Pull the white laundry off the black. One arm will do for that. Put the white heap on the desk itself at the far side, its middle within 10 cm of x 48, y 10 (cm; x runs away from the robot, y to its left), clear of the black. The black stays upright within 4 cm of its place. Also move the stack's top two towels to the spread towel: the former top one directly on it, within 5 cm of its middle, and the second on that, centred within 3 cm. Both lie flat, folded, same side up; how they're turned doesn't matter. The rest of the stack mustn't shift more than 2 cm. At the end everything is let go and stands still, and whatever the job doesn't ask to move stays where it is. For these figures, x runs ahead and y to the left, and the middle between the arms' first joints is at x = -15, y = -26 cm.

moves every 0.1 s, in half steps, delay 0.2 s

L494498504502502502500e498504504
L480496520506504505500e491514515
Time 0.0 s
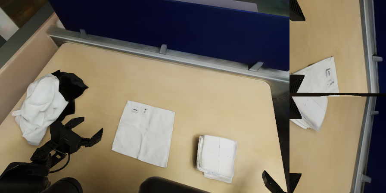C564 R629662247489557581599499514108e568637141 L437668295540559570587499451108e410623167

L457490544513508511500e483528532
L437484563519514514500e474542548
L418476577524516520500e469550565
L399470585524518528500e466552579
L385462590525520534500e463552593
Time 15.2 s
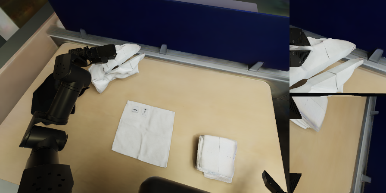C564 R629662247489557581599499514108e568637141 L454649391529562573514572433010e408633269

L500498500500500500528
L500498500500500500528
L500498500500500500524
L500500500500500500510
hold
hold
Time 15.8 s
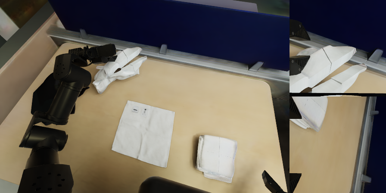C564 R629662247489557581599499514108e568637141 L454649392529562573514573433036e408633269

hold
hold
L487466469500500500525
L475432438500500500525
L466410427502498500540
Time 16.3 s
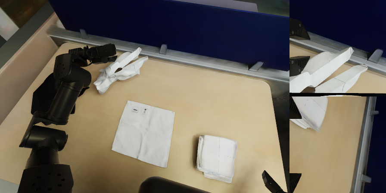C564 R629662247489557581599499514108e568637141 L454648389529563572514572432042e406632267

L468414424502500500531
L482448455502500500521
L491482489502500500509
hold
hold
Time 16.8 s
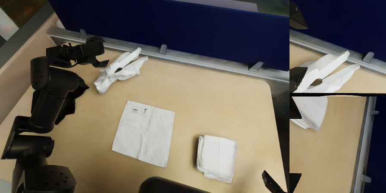C564 R629662247489557581599499514108e568637141 L448632376529562573514573433084e398630262

hold
hold
R495500508502498502500e504502504
R480502528506488505500e513510513
R458504556513476513500e528518526
R438504581520466518500e541524539
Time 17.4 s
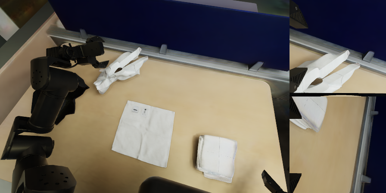C564 R627662249486556582599500517108e570639143 L448632376530562573514572433086e398630261

R419502595524458520500e550528552
R406498598528450522500e557530564
R399494593528444522500e566526573
R400496580524444520500e571520581
R405498566521442516500e571512584
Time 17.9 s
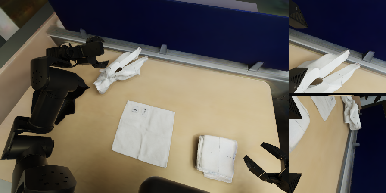C564 R608662269450535579586509550108e580644153 L448632376530562573514572433086e398630261

R418502547519444512500e571504584
R434508531517448509500e569494583
R453516518512454505500e565486579
R474520506508460499500e560480571
R492522497506466496500e553476564
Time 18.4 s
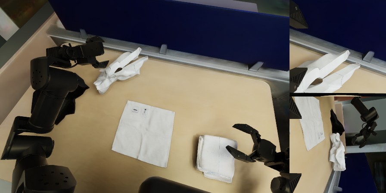C564 R586663280412514546547504588108e598645174 L448632376530562573514572433086e398630261

R505522494503472494500e545476555
R511522491502478494500e536478543
R515516493500486494500e527482530
R512510495500492496500e515488517
R506504498e506494505
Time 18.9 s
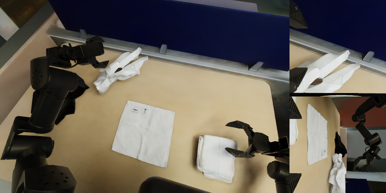C564 R586668278405516525525500597108e608640186 L448632376530562573514572433086e398630261

hold
hold
hold
hold
R500506502500500502470
R500514502500500506470
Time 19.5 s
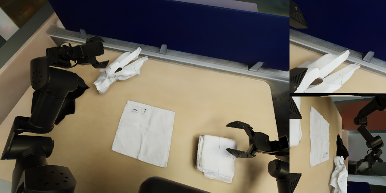C564 R587669278404517524524500597108e610639188 L448632376530562573514572433086e398630261

R498514502501500508474
R498514502502502506460e511490511
R500512502502502506466e517486511
R500520496498498504474
R498514500500498504489
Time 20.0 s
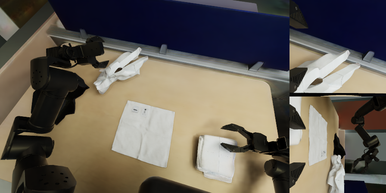C564 R587671278404512525525499597058e610639191 L448632376530562573514572433086e398630261

R498510504500500504479
R498508502500502502481e511490509
R498508502500500502486e515486509
R500514496498498500495
R498512500
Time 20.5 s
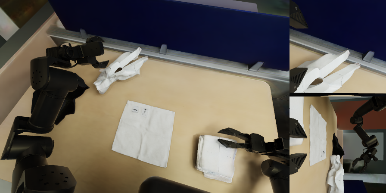C564 R587674278403509524524500597031e611638194 L448632376530562573514572433086e398630261

R498508500500500502500
R498508500
R498508502e509492511
R498508502e511488511
R498514498
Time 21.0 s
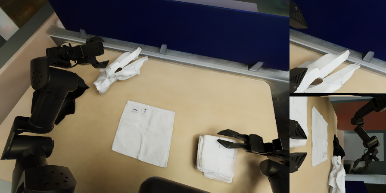C564 R588676278403508524524500597030e611638196 L448632376530562573514572433086e398630261

R498512500
R498508500
R496506498500500500471
R496504498500500500471e504494504
R496504498500500500480e506494503
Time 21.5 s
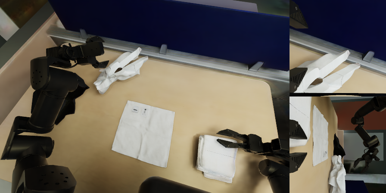C564 R588678278403508524524500597021e612637198 L448632376530562573514572433086e398630261

R500506496498498500492
R500504498498500500492
R498502500500500500492
hold
hold
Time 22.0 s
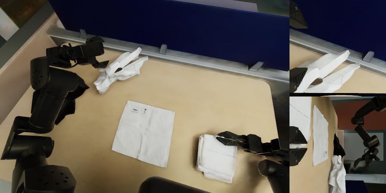C564 R587678278403508525525500597009e612636198 L448632376530562573514572433086e398630261

hold
hold
hold
R500496500e500500498
R494482502500500506492e499502490
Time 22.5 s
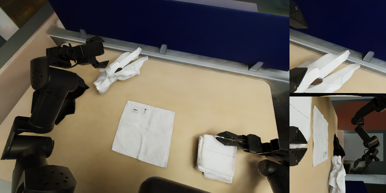C564 R587678278403508524524499597009e612636198 L448632376530562573514572433086e398630261

R490460505501500512492e498504480
R488436505503500514492e498504470
R488418503507500515492e497506458
R492406497507502513492e494504452
R495398488507502511492e493504444
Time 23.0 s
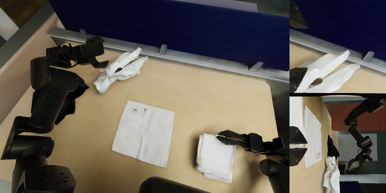C564 R585667278403500523523501597009e612637192 L448632376530562573514572433086e398630261

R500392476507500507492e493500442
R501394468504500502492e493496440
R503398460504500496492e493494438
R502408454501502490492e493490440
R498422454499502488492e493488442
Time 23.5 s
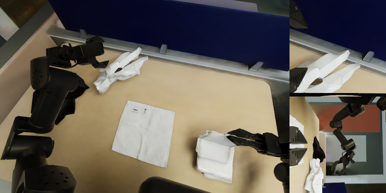C564 R584642272403495522522500597009e611636179 L448632376530562573514572433086e398630261

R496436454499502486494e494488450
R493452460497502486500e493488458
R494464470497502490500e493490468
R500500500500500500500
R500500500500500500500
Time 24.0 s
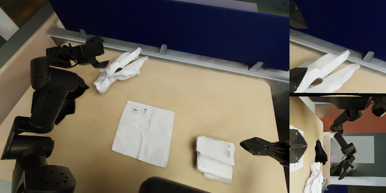C564 R583628262403507523523501597000e610634168 L448632376530562573514572433086e398630261

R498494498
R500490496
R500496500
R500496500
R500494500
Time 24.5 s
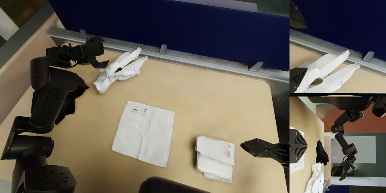C564 R583629262403507523523501597000e610633167 L448632376530562573514572433086e398630261

R502506496500500500527
R503520492500502498527
R505528492500502498523e510478479
R503528490500502498509e516470477
R503534488
R503532490498502498500
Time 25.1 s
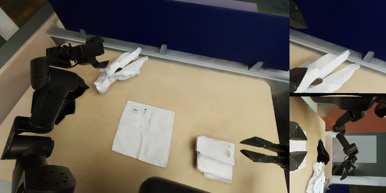C564 R584632261403508524524500597025e610632165 L448632376530562573514572433086e398630261

R503522494e515474487
R503522492500502498527e519468484
R505532488498500496527
R503532488498500498521
R503528490498502498508e511480491
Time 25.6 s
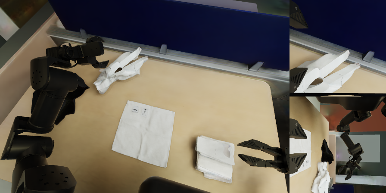C564 R585639259404510525525500597039e613627162 L448632376530562573514572433086e398630261

R503528490e515474491
R505532488498500496500
R503526492
R503522492500502498528
R503526492500502498528e512480495
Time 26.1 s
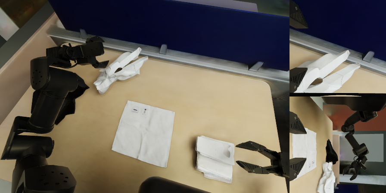C564 R586646256404513526526500597053e614623160 L448632376530562573514573433086e398630261

R505528490500502498521e516474497
R505532488496500498508
R503530490498502498500
R503526492
R503520494e512484501
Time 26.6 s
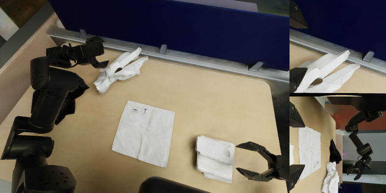C564 R586652254405515527527500596081e616621160 L448632376530562573514573433086e398630261

R502512496e518474505
R502516494498500496527
R502518494498502498527
R503516494498502498522
R502514494500500498509e508488503
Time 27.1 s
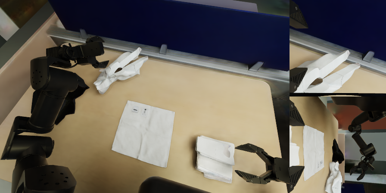C564 R587657253405517528528500596099e618618160 L448632376530562573514573433086e398630261

R502512496e513486507
R502514496
R502512496
R502508498
R502508498500502500500e510486503
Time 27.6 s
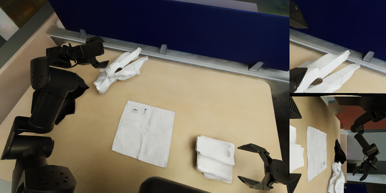C564 R587660251406518528528500596108e619617161 L448632376530562573514573433086e398630261

R502508498e512484505
R502512494
R502510496500502498500
R502508500
R502508498
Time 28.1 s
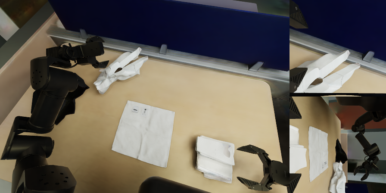C564 R588663250406518529529500596108e620616162 L448632376530562573514573433086e398630261

R502508498e509490507
R502508498e511486509
R502510496
R502506498
hold
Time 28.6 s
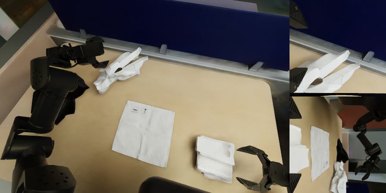C564 R588665250406518529530499596108e621615163 L448632376530562573514573433086e398630261

hold
hold
hold
R490506505500500502482
R480514506500500504482
R484512505500500504484
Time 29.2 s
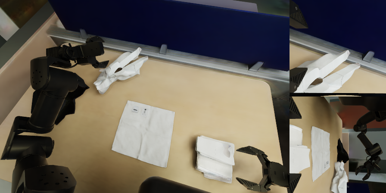C564 R588665250406518529529500596107e621615163 L448632376530562573514573433086e398630261

R484510505502500504474
R481512508502500506481
R482512505500500506486e499510510
R486510505500500504476e501506512
R486510505502500504480
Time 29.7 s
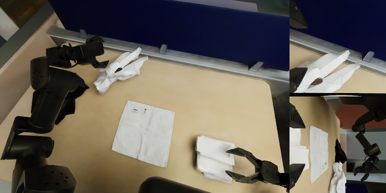C564 R583668251405514529529500596075e619620164 L448632376530562573514573433086e398630261

R484510505502500504485
R488508503500500502494
R490506505500500502480
R488508505500500504481
R488510505500500504486e501506510
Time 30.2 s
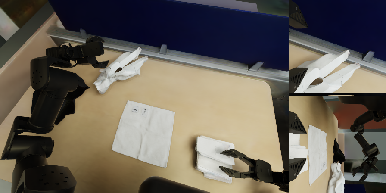C564 R580670252405511529529500596052e618622166 L448632376530562573514573433086e398630261

R490508505500500504495e503502510
R490506503
R492506503500500502493
R496508502502500502493
R496510500502500500494
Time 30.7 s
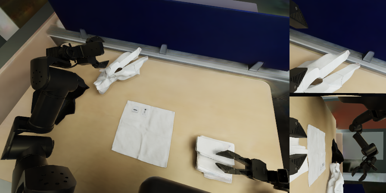C564 R578672253405508529529500596035e617625168 L448632376530562573514573433086e398630261

R496508502
R496508502
R496506502
R498506500e505498510
R500508500e505498512
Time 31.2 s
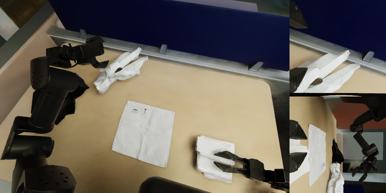C564 R577674253405508529529499596029e616626168 L448632376530562573514573433086e398630261

R500512500
R500512500
R500514500
R500512498
R500510498498502502472
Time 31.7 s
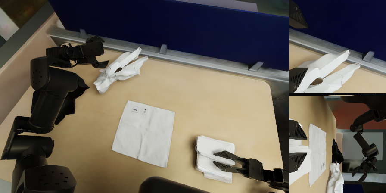C564 R577675254405508529529499596029e616627170 L448632376530562573514573433086e398630261

R500508496498500500472
R498508494498500500480e506494503
R498506496498500500492e508492503
R498506496496498500492
R500504496498498500492
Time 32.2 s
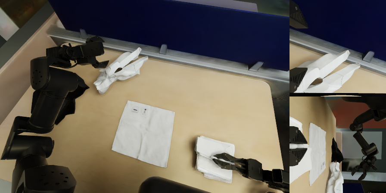C564 R577676254405507530530499595009e616628170 L448632376530562573514573433086e398630261

R500504496
hold
hold
hold
hold
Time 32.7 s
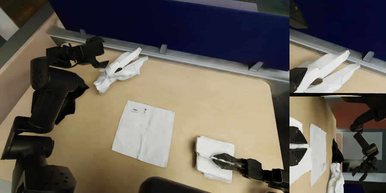C564 R577677253405507529529499596009e616627171 L448632376530562573514573433086e398630261

hold
hold
hold
R500488500
R500476498
R497472492
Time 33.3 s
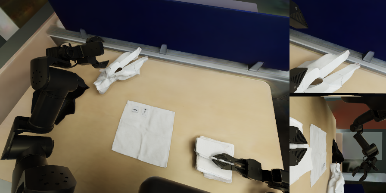C564 R577676253405507529529500596009e617626170 L448632376530562573514573433086e398630261

R497470488
R495478484
R497486484
R497488488
R497488492
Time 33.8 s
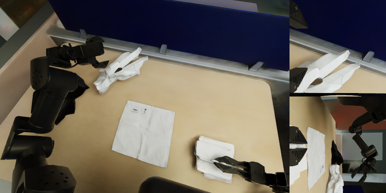C564 R576673249404508528528501596009e620621168 L448632376530562573514573433086e398630261

R497488492
R497490492
R498490494
R498490496
R500490498
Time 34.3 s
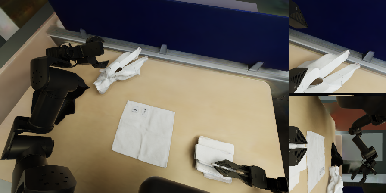C564 R575672246404508528529501596009e620619166 L448632376530562573514573433086e398630261

R500490498e508486499
R500490500e508488501
R498492498
R498490498
R498490496
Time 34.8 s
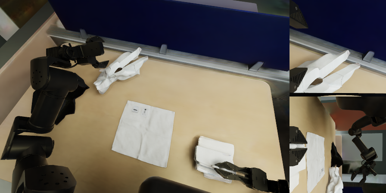C564 R575672244404508528529501596009e621617165 L448632376530562573514573433086e398630261

R498490496
R498490498
R500490498
R500490496
R500490500
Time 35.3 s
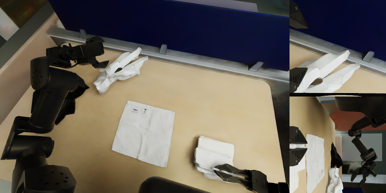C564 R574671242404508528529501596009e622615165 L448632376530562573514573433086e398630261

R500490504
R500490506
R500490506
R500492506
R501492508
